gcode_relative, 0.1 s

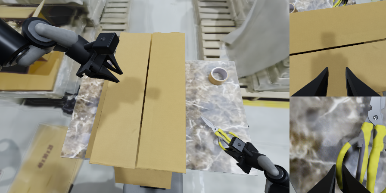R 269 -327 39, 30 45 -84, 83 -55 0, 9. L 423 108 386, -14 -63 -76, -98 21 1, 25. Camera 212 -12 729, 40 9 -91, 7 -99 -7

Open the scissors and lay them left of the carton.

T1 G91 G1 X1.9 Y2.6 Z14.8 A-0.3 B-0.6 C0.4 S0.0
T2 G91 G1 X0.1 Y-3.0 Z-1.1 A0.0 B-0.1 C-0.8 S27.0
